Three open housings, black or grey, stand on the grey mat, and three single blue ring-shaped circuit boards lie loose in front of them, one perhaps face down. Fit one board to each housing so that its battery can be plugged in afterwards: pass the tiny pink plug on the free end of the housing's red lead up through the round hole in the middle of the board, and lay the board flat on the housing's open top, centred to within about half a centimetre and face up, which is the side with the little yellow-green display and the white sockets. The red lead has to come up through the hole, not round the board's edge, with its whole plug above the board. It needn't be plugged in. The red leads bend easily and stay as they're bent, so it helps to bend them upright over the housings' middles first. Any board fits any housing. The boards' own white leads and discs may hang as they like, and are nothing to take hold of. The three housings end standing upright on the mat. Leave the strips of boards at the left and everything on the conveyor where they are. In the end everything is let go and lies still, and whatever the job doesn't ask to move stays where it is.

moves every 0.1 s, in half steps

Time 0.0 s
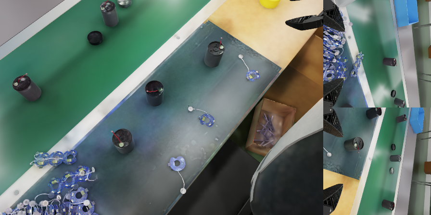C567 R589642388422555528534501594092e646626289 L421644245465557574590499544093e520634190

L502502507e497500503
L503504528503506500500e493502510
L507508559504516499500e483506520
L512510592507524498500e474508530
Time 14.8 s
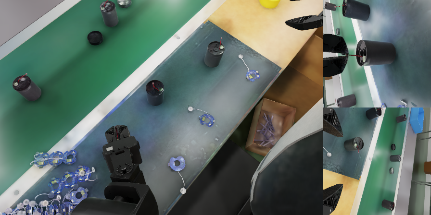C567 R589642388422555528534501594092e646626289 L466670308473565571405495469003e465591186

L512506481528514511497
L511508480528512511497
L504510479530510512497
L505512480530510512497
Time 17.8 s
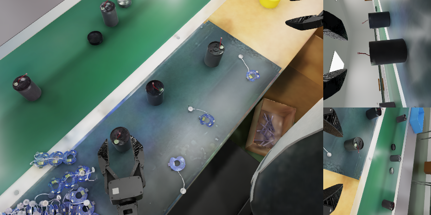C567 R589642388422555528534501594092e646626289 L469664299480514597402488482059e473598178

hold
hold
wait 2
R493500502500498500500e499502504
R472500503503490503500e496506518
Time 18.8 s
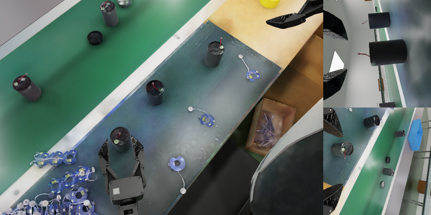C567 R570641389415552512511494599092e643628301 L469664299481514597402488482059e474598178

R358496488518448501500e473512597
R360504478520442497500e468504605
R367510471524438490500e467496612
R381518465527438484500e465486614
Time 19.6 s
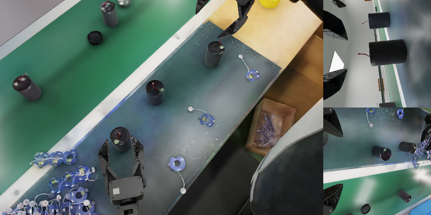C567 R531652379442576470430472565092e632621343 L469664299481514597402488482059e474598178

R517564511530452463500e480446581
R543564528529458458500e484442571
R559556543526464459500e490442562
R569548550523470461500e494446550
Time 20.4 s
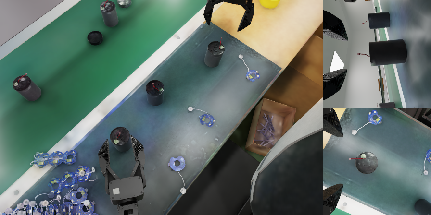C567 R552669393494598482403499525092e629603362 L469664299481514597402488482059e474598178

R514502511e501492504
R504500504
hold
hold
hold
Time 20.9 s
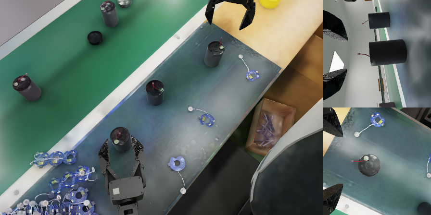C567 R553670393495598483403500525092e629603362 L469664299481514597402488482059e474598178

R497508494500500500464
R496516487500500500464
R494522480500500500460
R494524477499500499460e507486507
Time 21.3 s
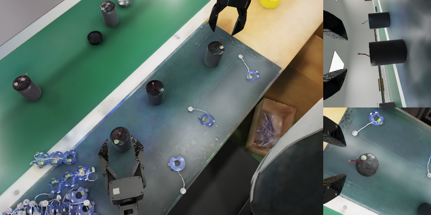C567 R552673391495598483403500526052e630603362 L469664299481514597402488482059e474598178

R495520485499498499462e506478511
R503512497501498499472
R500510500500500500483
R501510499500500500492
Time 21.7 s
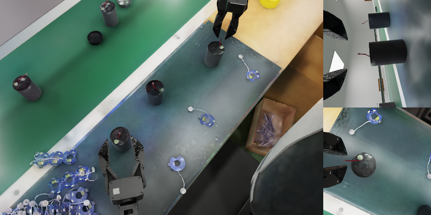C567 R552675390496599483403500525018e630601363 L469664299481514597402488482059e474598178

R501508499500500500480
R500504497500500500483e501492504
R500502497500500500490e500492506
hold
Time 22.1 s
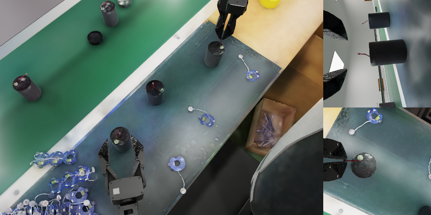C567 R552676390496599484403500525003e631600363 L469664299481514597402488482059e474598178

hold
hold
R496500499504492499497
R493498499508484497497
R490496499510482498497
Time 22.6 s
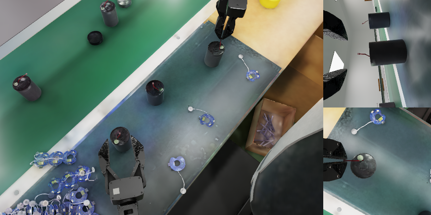C567 R552676390498599486402500520003e630600364 L469664299481514597402488482059e474598178

R490496499510482498497
R493498499513482498497e499484510
R493498499513482498497e500480511
R497496500514482497497
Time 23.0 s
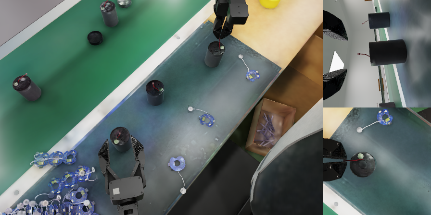C567 R550675390500600496400500506003e629598365 L469664299481514597402488482059e474598178

R496496499514482497497
R494496497514482500497
R496496499514482500497
R497498497514482500497
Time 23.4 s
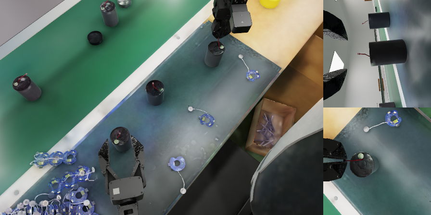C567 R549674390500600506400501493003e630597365 L469664299481514597402488482059e474598178

R497498497514484500497
R497498497514484500497
R497498494514484500497
R497500494516484501497e510484504
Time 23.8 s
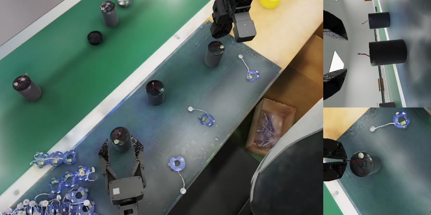C567 R548673390499599516402502482003e631596365 L469664299481514597402488482059e474598178

R499500496516484501497e513482504
R500496497516484501497
R499496496514486503497
R500498494514486503497
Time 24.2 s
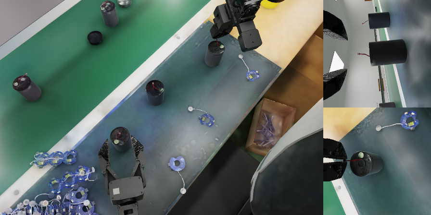C567 R547673389494596527404502472003e633593366 L469664299481514597402488482059e474598178

R500500494516486501497
R501500493516486501497
R500500492516486504497
R501500493516486504497
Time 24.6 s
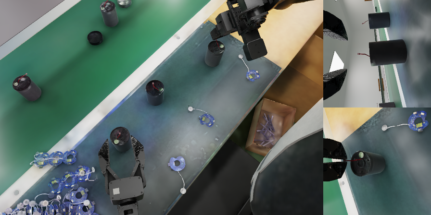C567 R546672389489592538407504463003e636592365 L469664299481514597402488482059e474598178

R503500491516486504497
R501500493516488504497
R503500491516488504497
R501500490516488504497
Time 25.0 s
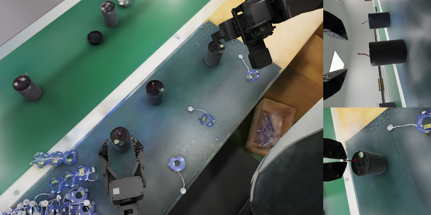C567 R546671388483587546410505456003e639591364 L469664299481514597402488482059e474598178

R504500490516488504497
R504502490516488504497
R506502491517488505497
R504502490516490507497
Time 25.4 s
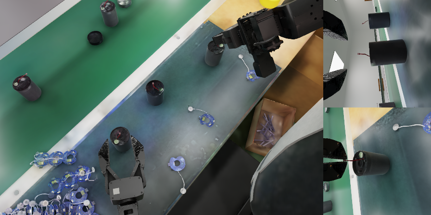C567 R546670387474579556414508449003e642590363 L469664299481514597402488482059e474598178

R505504489514490505497
R504504490516490504497
R504504490517490505497
R504504490516490507497
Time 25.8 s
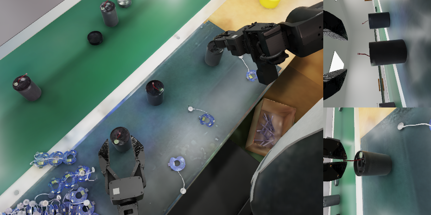C567 R545670386466570563417510445003e645590361 L469664299481514597402488482059e474598178

R507504490514490505497
R507504490516490507497
R507504490516492507497
R510508490516492507497
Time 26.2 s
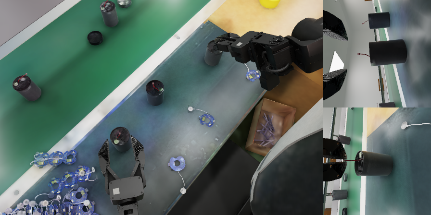C567 R546669385458559569420512441003e647591359 L469664299481514597402488482059e474598178

R506506491516492507497
R507508490516492507497
R506506491514494508497
R507508490516494507497
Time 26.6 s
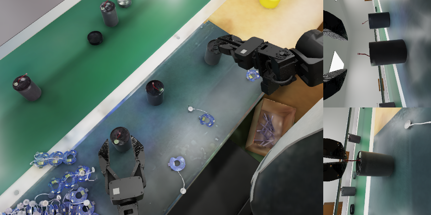C567 R546669384451547573423515438003e648593357 L469664299481514597402488482059e474598178

R504508490516494507497
R507508493507496504497
R506508497
R503504500500500500517
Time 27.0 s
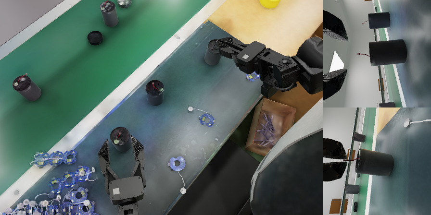C567 R547670383448542574424516437004e649595355 L469664299481514597402488482059e474598178

R503502500501500499517
R501502499501500499514
R501502499500500500506
hold
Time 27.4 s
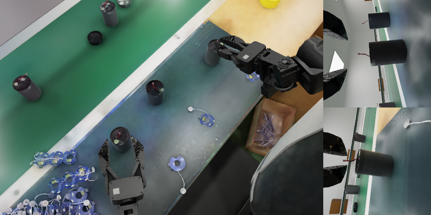C567 R547670383448542574424516437019e649595355 L469664299481514597402488482059e474598178

hold
hold
hold
R501488499500500500520
R503476494500500500520
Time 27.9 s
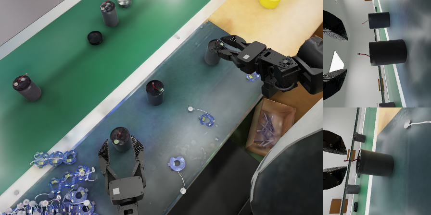C567 R547669382448542574424516437029e649594356 L469664299481514597402488482059e474598178

R504470496500500500515
R503470497500500500506
R503468497
R501472499
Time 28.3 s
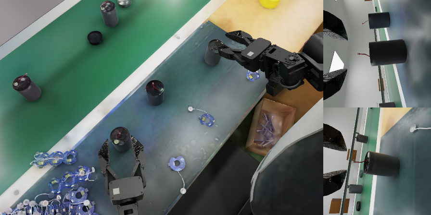C567 R548663381448543574424516437039e650590357 L470664299481514597402488482059e474598178

R499484501
R500494503
R500496503
R500496503
R500496503
R500496503
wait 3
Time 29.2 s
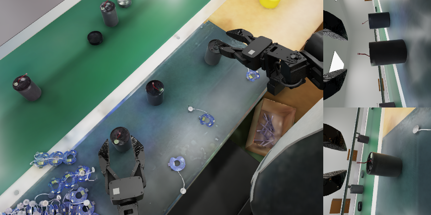C567 R548662381448542574424516437039e650589357 L470664299481514597402488482059e474598178

hold
R500488497500500500520
R501476496500500500520
R501470496500500500515
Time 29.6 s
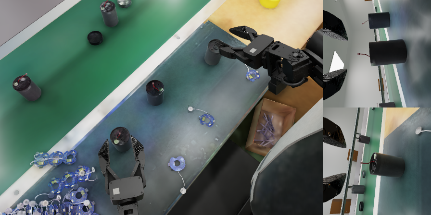C567 R548659381448543574424516437056e651587358 L470664299481514597402488482059e474598178

R503472494500500500506
R503472494
R501478496
R501488499
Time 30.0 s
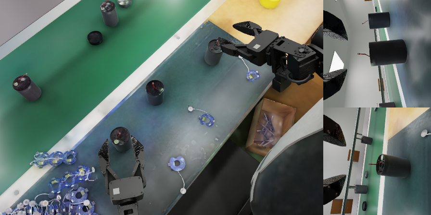C567 R549654380448542574424516437059e651583359 L470664299481514597402488482059e474598178

hold
hold
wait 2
R500504497e500502500
R499510496493504502500e499508499
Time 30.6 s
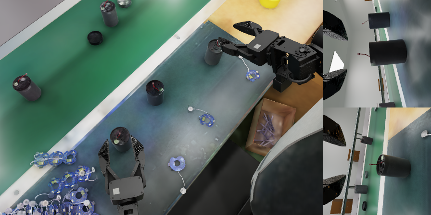C567 R549654380449543574423515438059e651583359 L470664299481514597402488482059e474598178

R496518496485510505500e499516496
R493526493477514506500e496526493
R493536487472518509500e496532490
R491542483465522511500e493540487
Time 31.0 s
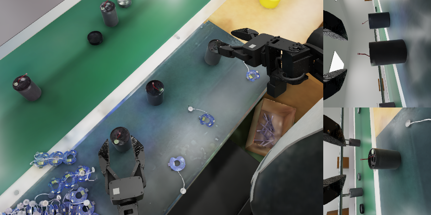C567 R548660378455554571416501446059e650589357 L470664299481514597402488482059e474598178

R491550478459526511500e494544483
R490550473455530512500e493548479
R491556466452532512500e492552476
R489556459449534512500e491554472
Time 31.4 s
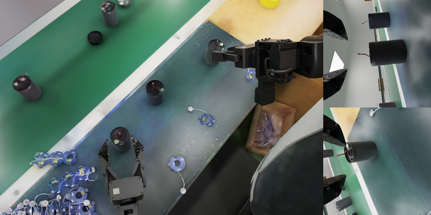C567 R547672372464573558407479469059e649598353 L470664299481514597402488482059e474598178

R491558452446538512500e492554468
R489556445444540512500e492554462
R492554436441540512500e494552458
R490548432439540511500e495548456
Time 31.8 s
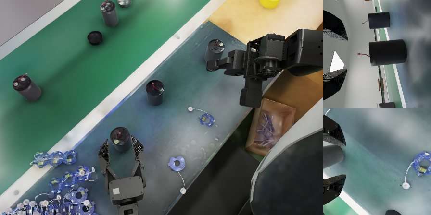C567 R545683359471590532406467508059e647609346 L470664299481514597402488482059e474598178

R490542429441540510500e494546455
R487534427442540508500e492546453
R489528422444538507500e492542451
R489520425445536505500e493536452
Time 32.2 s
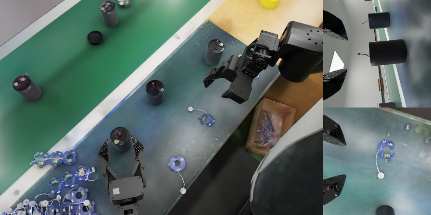C567 R543690343471596500415474546059e646617337 L470664299481514597402488482059e474598178

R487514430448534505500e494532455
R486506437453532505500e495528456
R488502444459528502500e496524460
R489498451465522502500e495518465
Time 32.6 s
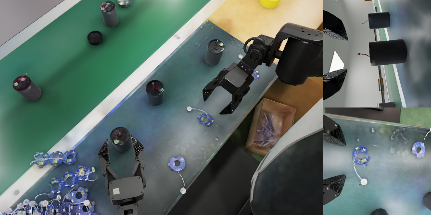C567 R541691331467592478427489567059e645622329 L470664299481514597402488482059e474598178

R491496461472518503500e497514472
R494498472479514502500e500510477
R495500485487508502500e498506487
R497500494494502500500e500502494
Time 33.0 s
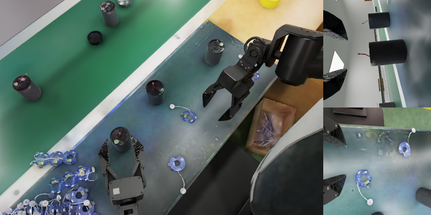C567 R539690325463587467433500575059e644624325 L470664299481514597402488482059e474598178

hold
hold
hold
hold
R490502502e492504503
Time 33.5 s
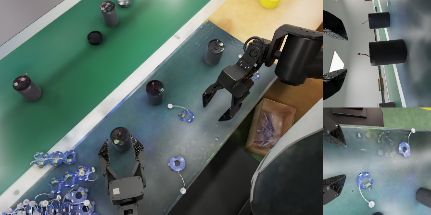C567 R539690325463587467433500575059e643625326 L470664299481514597402488482059e474598178

R463504506499496501500e466514518
R435504512499490501500e436522535
R420498517501486501500e417520545
R421494518501486501500e420514545
